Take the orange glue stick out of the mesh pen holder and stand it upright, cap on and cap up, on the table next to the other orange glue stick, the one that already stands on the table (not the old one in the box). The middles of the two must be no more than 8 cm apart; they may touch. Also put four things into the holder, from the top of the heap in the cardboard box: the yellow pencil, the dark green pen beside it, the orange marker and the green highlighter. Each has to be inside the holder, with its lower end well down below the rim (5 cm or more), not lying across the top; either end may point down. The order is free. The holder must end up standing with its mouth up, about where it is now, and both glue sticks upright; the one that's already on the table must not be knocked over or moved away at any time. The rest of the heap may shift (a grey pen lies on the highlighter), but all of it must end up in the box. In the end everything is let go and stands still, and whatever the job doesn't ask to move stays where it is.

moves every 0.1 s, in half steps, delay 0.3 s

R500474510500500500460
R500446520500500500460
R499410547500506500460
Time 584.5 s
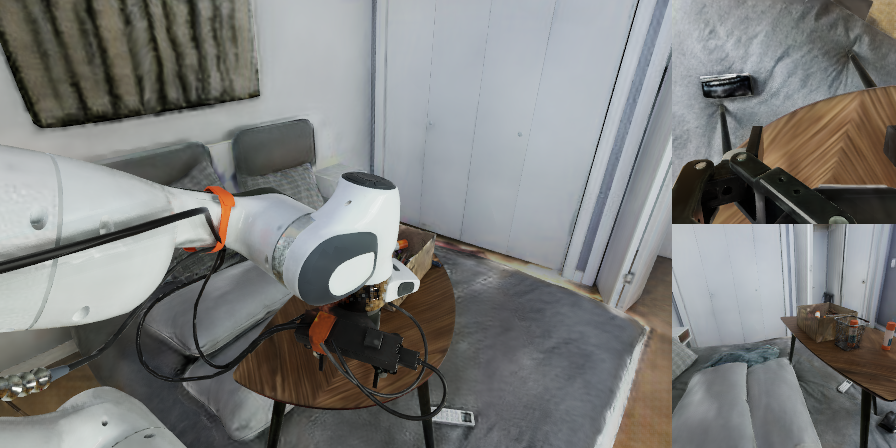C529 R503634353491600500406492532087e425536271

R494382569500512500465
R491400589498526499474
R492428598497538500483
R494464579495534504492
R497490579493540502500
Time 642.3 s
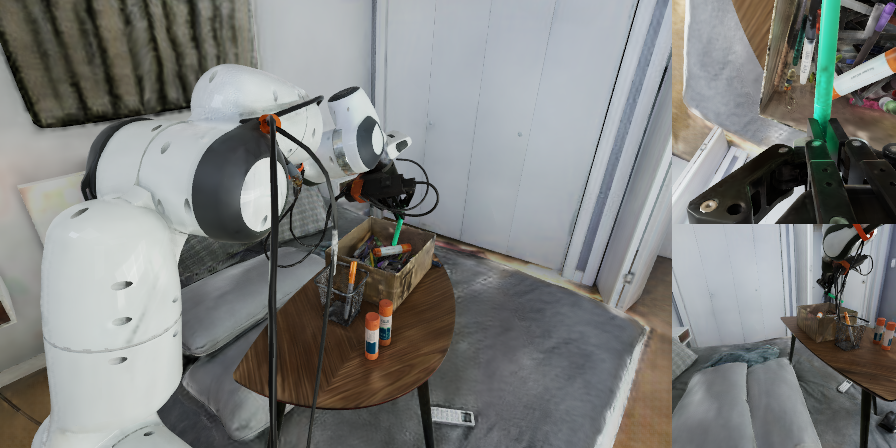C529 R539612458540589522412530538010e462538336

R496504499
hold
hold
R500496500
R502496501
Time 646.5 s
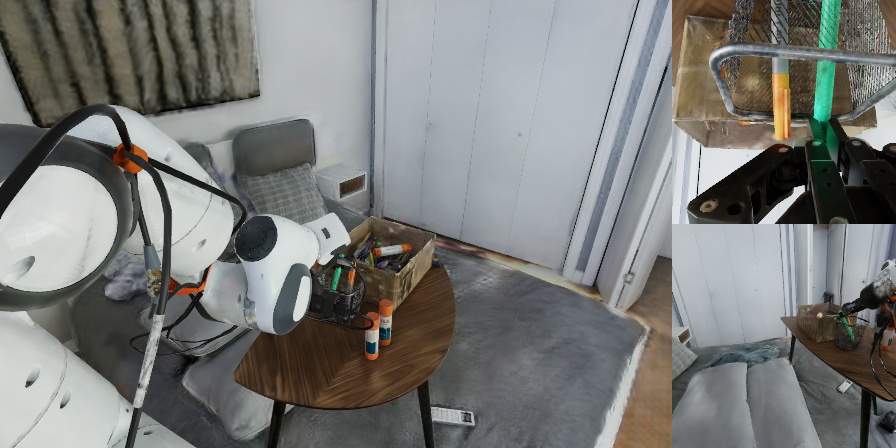C529 R500624425533561573409500541010e441528301

R505506516500500500511
R505504516
R505504516
R505502516
R502500517
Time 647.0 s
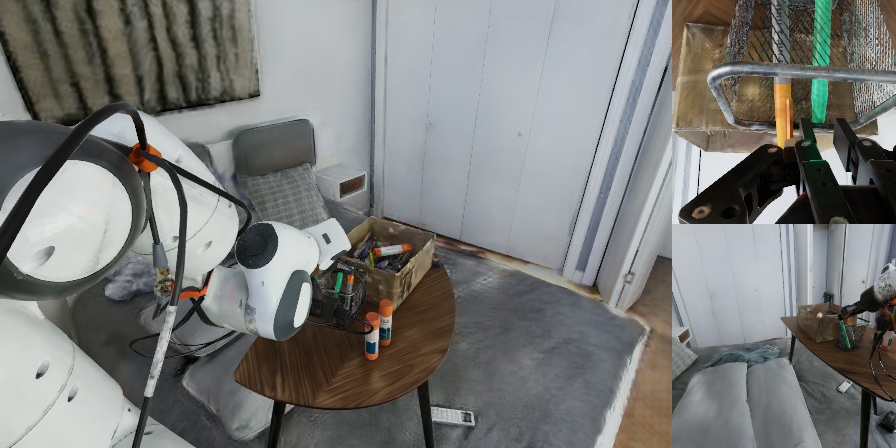C529 R500626425533560573409499541021e442528303

R502498514
R501498508
R502500504
hold
hold
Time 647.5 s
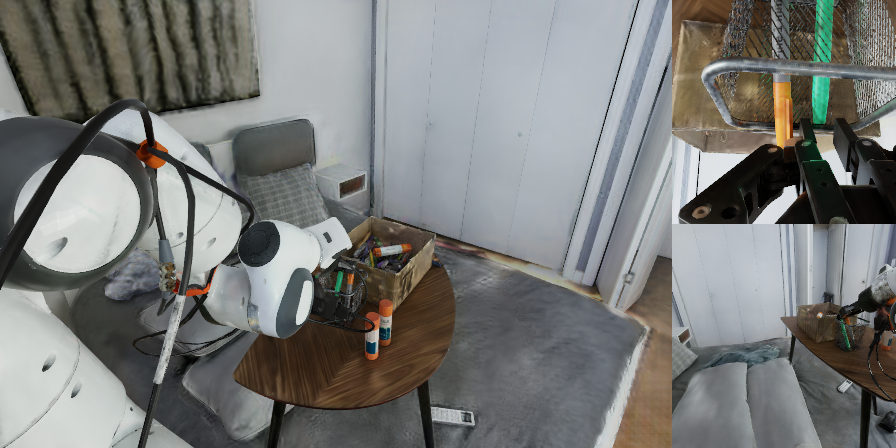C529 R501626427533560573409500541021e443528305

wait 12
R499474502493496502500
R501450506486494502500
R509434517475488503494
R516424525466484504494
R520442533461480505500
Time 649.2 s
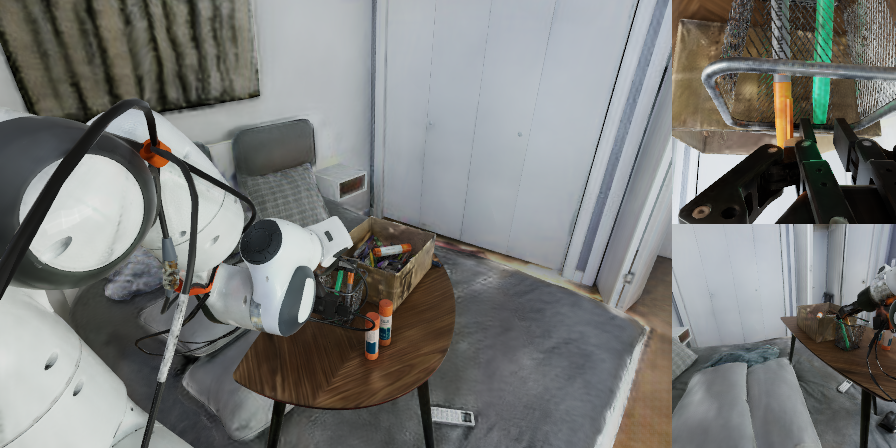C529 R501626427532562572409500540021e444528304

R523466538458476505500
R526490545455474506500
R528508552452474506500
R530514559452474506500
R534518564452474506500
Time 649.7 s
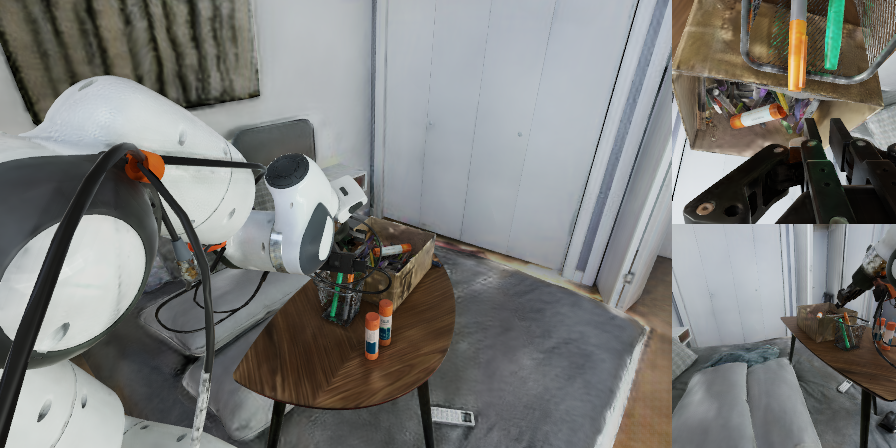C529 R504616431523577559405504531015e449528295

R537520569454474504500
R539520573452472503500
R541520575455474503500
R541520577458474503500
R540520576463478502500
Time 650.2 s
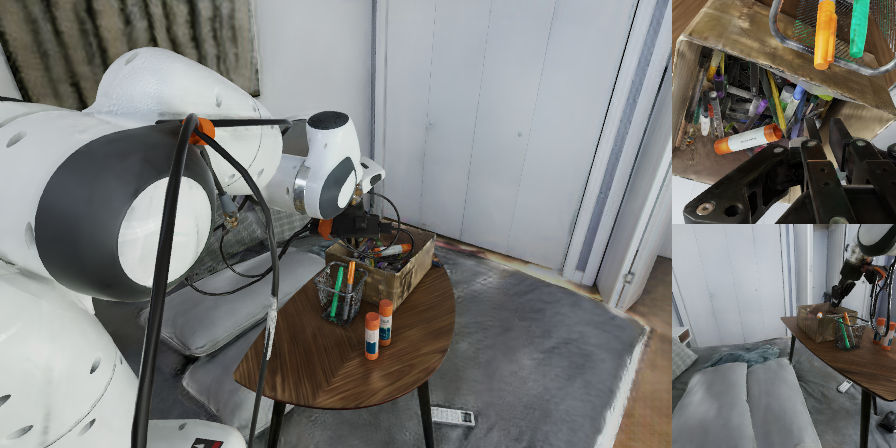C529 R509618437512592537402506516015e454529308

R536518571470480502500
R531516562478484503500
R526512551483488502500
R524508541486490502500
R519504535489490501500
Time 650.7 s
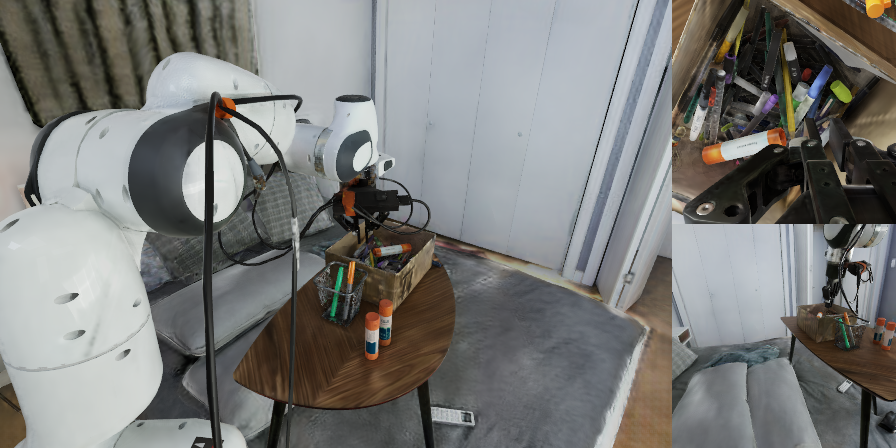C529 R515622446507599516400506503015e454534331

R515504532490490503500
R511504529493492502500
R509504527495492504500
R506506528495492504500
R506504525495492504500
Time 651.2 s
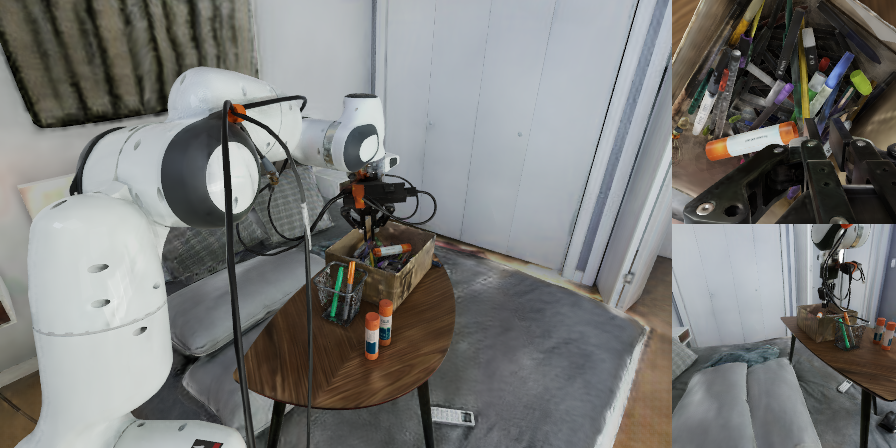C529 R519623451506599508400506500015e454539342

R503504522496494505500
R498502519498494503500
R496502515499494504500
R493500512499494504500
R491500511499494504500
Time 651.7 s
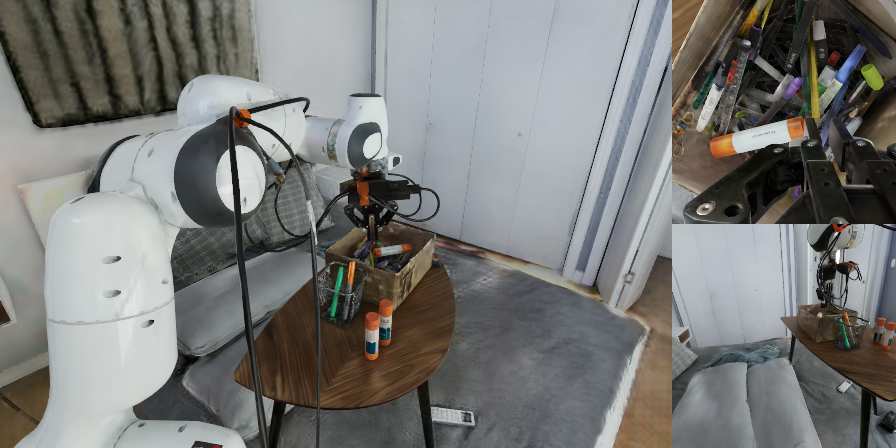C529 R521624453506600505400506498015e455542346

R494500511
R497500508
R499502504
hold
hold
